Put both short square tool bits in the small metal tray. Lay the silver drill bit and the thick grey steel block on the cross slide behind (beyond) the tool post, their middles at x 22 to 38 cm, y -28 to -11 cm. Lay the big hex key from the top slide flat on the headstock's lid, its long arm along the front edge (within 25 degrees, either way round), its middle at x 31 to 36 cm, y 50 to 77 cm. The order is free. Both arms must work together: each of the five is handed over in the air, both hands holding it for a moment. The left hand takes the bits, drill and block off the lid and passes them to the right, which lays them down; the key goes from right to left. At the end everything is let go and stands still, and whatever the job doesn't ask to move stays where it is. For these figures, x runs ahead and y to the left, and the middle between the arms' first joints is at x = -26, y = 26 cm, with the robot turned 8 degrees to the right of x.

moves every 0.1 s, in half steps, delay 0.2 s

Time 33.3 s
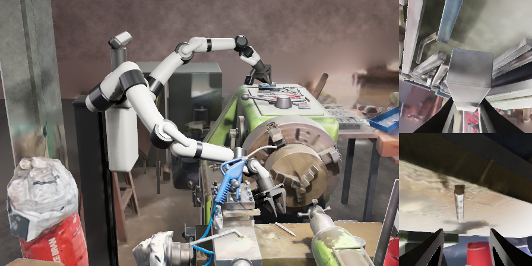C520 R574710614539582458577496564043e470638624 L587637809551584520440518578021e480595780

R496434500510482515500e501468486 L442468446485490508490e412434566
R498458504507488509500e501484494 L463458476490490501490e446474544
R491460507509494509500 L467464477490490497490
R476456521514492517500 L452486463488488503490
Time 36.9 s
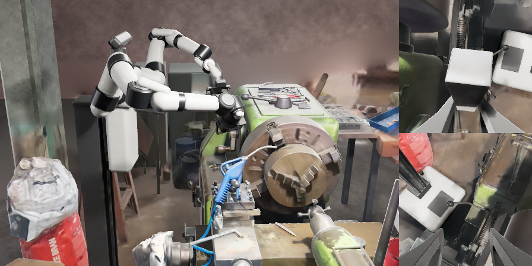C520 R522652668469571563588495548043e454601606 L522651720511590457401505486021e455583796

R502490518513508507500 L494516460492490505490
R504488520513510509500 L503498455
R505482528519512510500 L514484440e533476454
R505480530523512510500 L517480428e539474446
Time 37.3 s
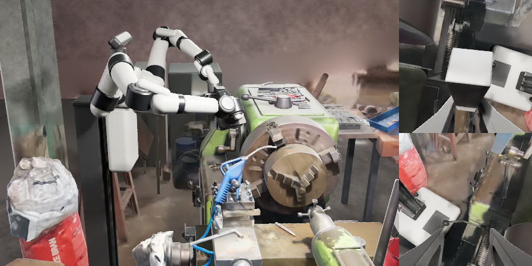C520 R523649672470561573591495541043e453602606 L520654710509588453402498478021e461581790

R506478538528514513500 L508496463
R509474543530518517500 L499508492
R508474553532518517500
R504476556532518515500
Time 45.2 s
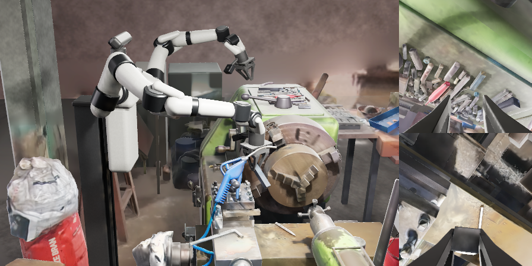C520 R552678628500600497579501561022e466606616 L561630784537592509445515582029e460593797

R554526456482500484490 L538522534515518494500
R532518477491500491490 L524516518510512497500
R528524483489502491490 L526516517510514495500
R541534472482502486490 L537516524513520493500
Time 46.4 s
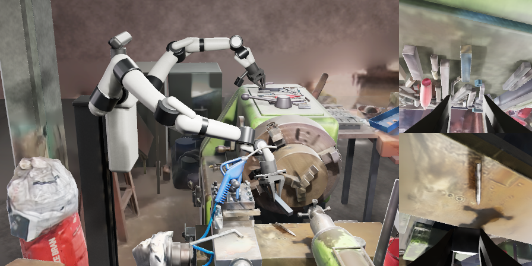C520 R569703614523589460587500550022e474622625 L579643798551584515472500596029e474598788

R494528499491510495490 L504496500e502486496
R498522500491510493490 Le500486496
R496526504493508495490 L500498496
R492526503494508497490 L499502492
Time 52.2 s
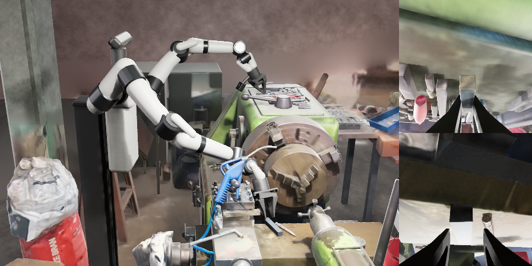C520 R566716618522584451591499540031e474632629 L581645799548587512467505594009e478595783

R518416480515482508500 L468440463489482507491
R513430489515482510500e499470486 L458460460485482508491
R496436500517486512500e494476483 L451468473485478508491
R480442502518488514500 L448470463483480506491
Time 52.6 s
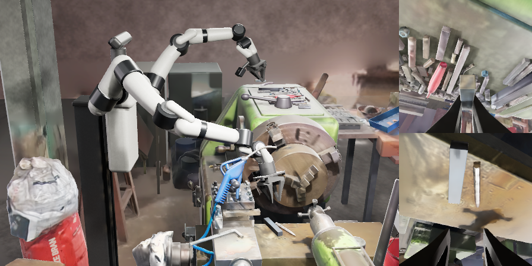C520 R570698616523591466584499554031e473621623 L575633792540591510455510589009e475587782

R477448508518488514500 L450474461485482506491e440474541
R472450523520492514500 L450476461485480506491e442484538
R463448534520494514500 L447482457483480506491
R459454530518494514500 L449482457485482506491
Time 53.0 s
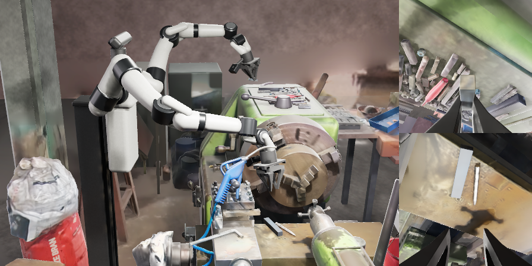C520 R565688618515597480581500559031e471616619 L564631785533594505442516580009e464580788

R455460531518496514500 L458484460485482506491
R448470538518496514500 L461488458485482506491
R446470540518496514500 L459494456485482508491
R466478520511498509500 L475492472490490505491
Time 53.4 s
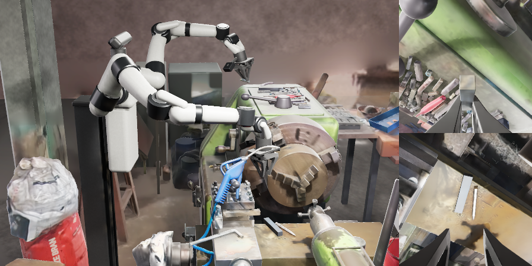C520 R557679626506600495579499561031e468611615 L555630776527596499430520569009e455577793

R468480519509502509500 L479492472490490503491
R451480535514502515500 L472500465486484505491
R445474546518500514500 L465504453485482510491
R468480521511500509500 L481496472490488505491
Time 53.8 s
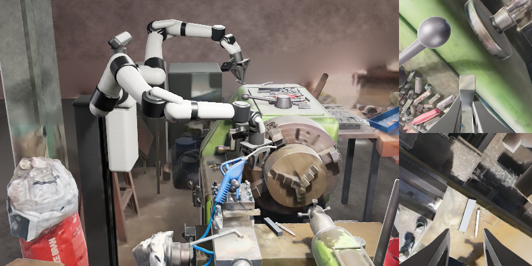C520 R548674634497600505579499562031e464608612 L548632769523597493423522560009e451575794

R466482518511502511500 L481498472490490505491e486500505
R454478537518502514500e483470494 L474508463487484507491e487500507
R446474544518502514500e477466492 L467512453483482510491
R474478525509502507500 L483500472490488505491
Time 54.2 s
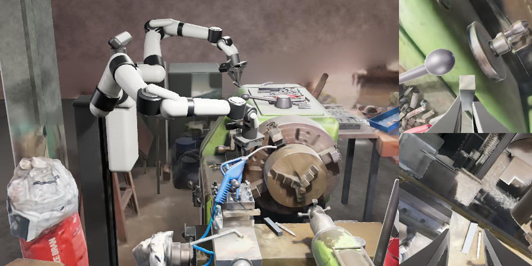C520 R539670641488598516579500561031e460605610 L544633762519597487416523550009e448574794

R475476527513502507500 L485502469490488503491
R460474540522504514500 L477510456485480508491
R460472540520504514500 L475512450483482508491
R464474540520506514500e488480499 L479514452483480508491
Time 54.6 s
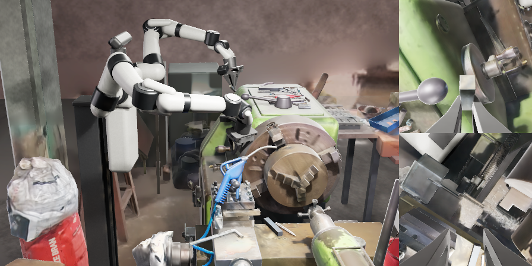C520 R533665649482594528580497559031e457601609 L538636755514597481410521538009e447573795

R463472546524506516500e488482499 L476516444481478508491
R478474535519506510500 L481514454486484505491
R481476534519508510500 L483514454485484506491
R482472540526510513500 L480520446481478508491
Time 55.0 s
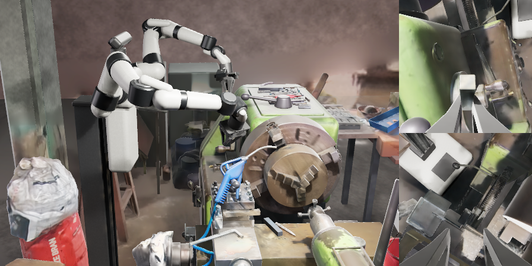C520 R526660657474587542583498556031e455599608 L533641745511595472404518523009e446573795

R485478532521508510500 L477522454485484510491
R489482529519508510500 L479520454485482510491
R492478537526512513500 L480520444481476510491
R493484531521510510500 L479520452485484508491
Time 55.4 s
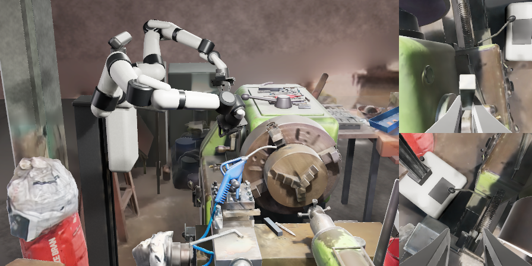C520 R523655664471578556586496551031e454599607 L529644735510592463401514507009e448575795

R499484526519510510500 L479522456487484509491
R503478532523512512500 L480520446483478510491
R505482530521510510500 L479522452485482510491
R503484528519510508500 L485522453489484509491
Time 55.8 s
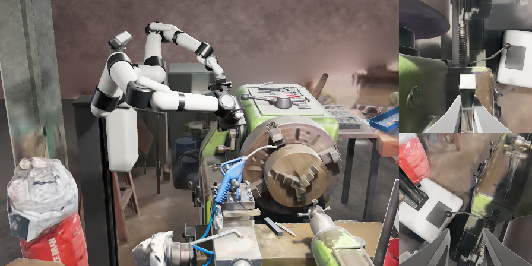C520 R523650670470565570590496543031e453600606 L524647723510587452401508493009e451577795

R503480532521512510500 L490514439489482507491
R503478532523510510500 L487516437489482509491
R505480530523510510500 L498508440495490507491
R505480532521512510500 L511492436e537478452
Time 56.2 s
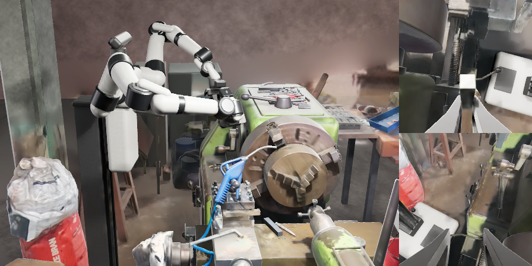C520 R524647676472552580593496535031e454602606 L521651711511583446402500480009e456575790

R504480534521512510500 L524482437e537482450
R503476546527514511500 L515494468
R501480552530514513500 L508506495
R500490536519508510500 L506500501
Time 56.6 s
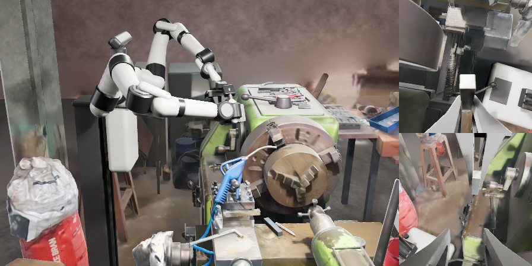C520 R525641683477536590597497526031e454604606 L522649700510583446402499481009e461572783

R495502531507504505500 L508498501e505516510
R494506535 L508498501e505520514
R488508537 L508496501
R491506529502500502500 L506494501
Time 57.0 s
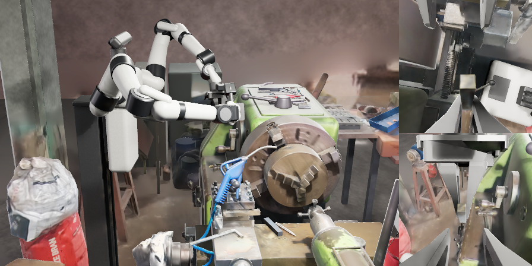C520 R525640690480528594598499521031e454606606 L522650700509584446402498480009e462573783

R492506523 L504496500
R494506521 L504496500e503520514
R494506521 Le506524515
R494506519502498500500
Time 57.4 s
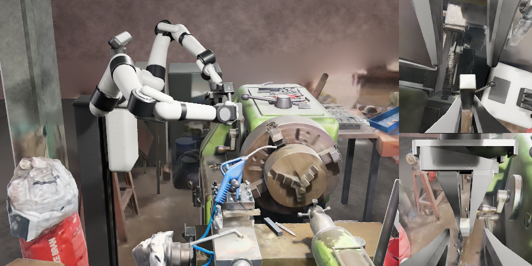C520 R524641694481527594598500520031e455607606 L523649700511584446402499480009e463574784

R494508519 L500504502
R494506517
R493506511 Le503518510
R495504507 Le503516510
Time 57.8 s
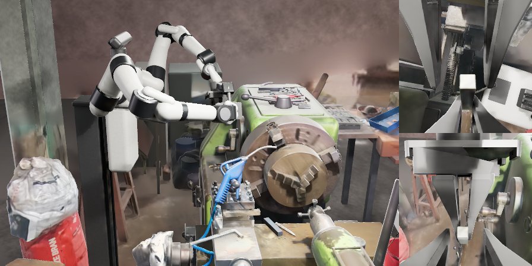C520 R524641697480526595598499521031e456608607 L523649700510583446402499479009e463576785

R496504504
R496504504
R496504504
R496504504
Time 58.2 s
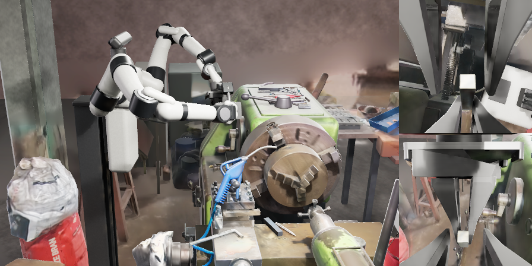C520 R524641697480526594598499521031e456608607 L523649699510583446402499480009e464578786

R496504502
hold
hold
hold
hold
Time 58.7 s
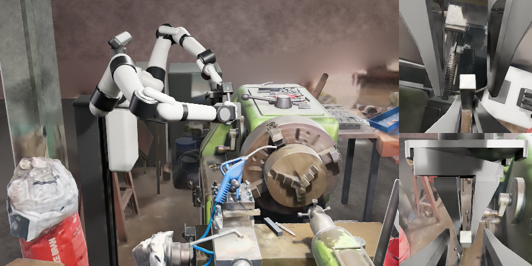C520 R523642698480526594598499521031e456608607 L523649700510583446402499479009e464578786

R500500500500500500469
R500500500500500502469
R500500500500500502484
R500500500500502500492
R500500500500500500492
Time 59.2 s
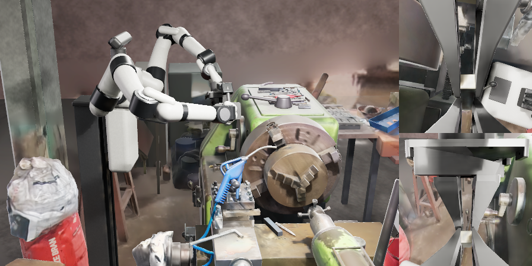C520 R523642698480526594598499521009e456608607 L523649700511583446402499479009e464578786

R500500500500500500492
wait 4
L498500500500500500514
L498500500500500500512
L498500500500502500509
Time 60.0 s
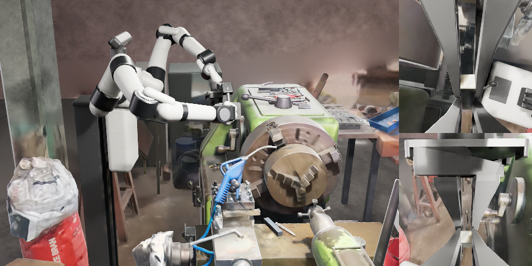C520 R523642698480526594598499521009e456608607 L523649700511584446402499479010e464578786

hold
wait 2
R503498470496500498492 L495508529
R506498441492498499492 L488516558
R505500451494500499492 L489514545
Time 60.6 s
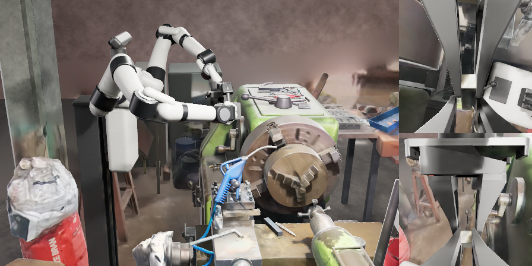C520 R523642697479526594598500522009e456608607 L523649701512583446402501480019e463580788

R505512453485500494492 L498496540502506498500e480544536
R491524451477494488492 L506488556509516493500e474550541
R489524449477494488492 L509492561509514493500
R488528447475494491492 L510490557511518493500
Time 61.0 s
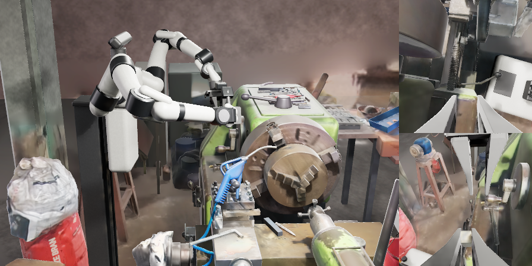C520 R522646687478536590597500524009e453605605 L523650713512585449401504485019e458588796

R482538446471492491492 L515486563515522492500
R487528455475494491492e483494490 L515480549511518493500
R489528453475494491492e481496490 L517478546511518491500
R483536452473492491492 L522474556515522488500e486542516
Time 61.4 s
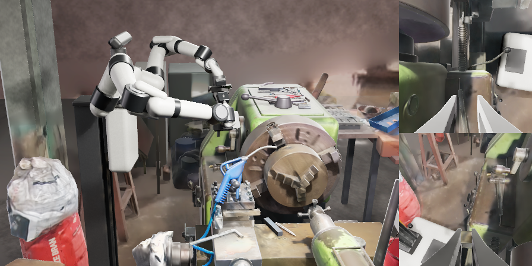C520 R519653676477554581596499528009e449602604 L526647725511589456401511499019e454596802

R486532459477494492492 L519478546511516491500e491538513
R484536461475492491492 L517484544509518493500
R482540460470488487492 L518488556515524494500
R485528469479492490492 L519486548512516495500
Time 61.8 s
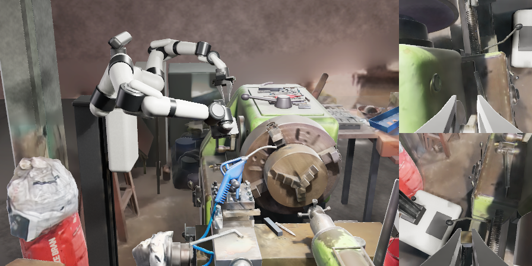C520 R517661668477569569595499532009e446601602 L530642734512592464403519515019e451601804

R489532469479492488492 L517486544511516493500
R486544465474490483492 L520482554517524490500
R487534475481492488492 L521484546511516493500
R487536475481492488492 L519488544512516495500
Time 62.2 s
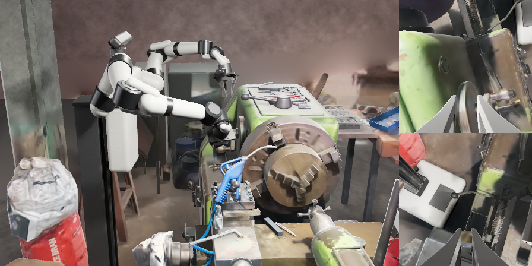C520 R514670660480582553592498538009e444599602 L535638745515595472408524532019e450604805

R489548469474488483492e485506492 L524486556519524490500
R488536477481490488492e487508493 L521488546513514493500
R486544479481492490492 L518492540514516495500
R493554469474492483492 L526492552519524492500
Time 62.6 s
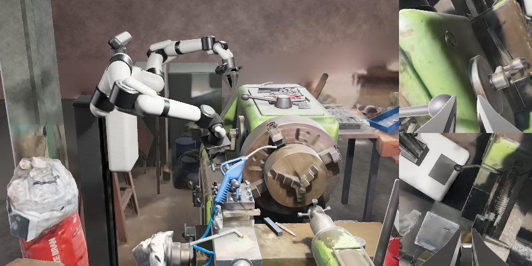C520 R510679656482590540589497546009e442599601 L540634754519596477415528545019e450604805

R488540481481492488492 L523492544515516492500
R488542481481492488492 L522496538515516494500
R491554475476490480492 L529496543519524492500
R488542483483492488492 L526496537513516493500
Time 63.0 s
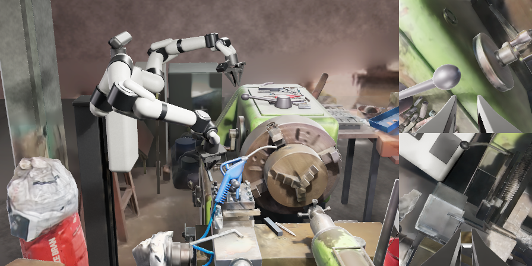C520 R509688650491597524585495552009e441600601 L545632762522596484425527560019e452602804

R486544483483492488492 L527502531513516491500
R493554477474488481492 L538506538519522488500
R491542487483490488492e495522494 L529506531513516493500
R489544489483492488492e495528492 L531508525514518495500
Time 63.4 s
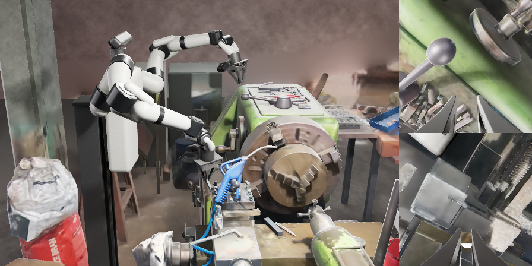C520 R507699645502600507581495559009e440602600 L551631770529595492437525573019e454598802

R492554481476490480492 L541512530519524490500
R488544483483492488492 L531514527515514492500
R483548490485490490492 L532522517514518495500
R496552484476488480492 L546524521517524490500
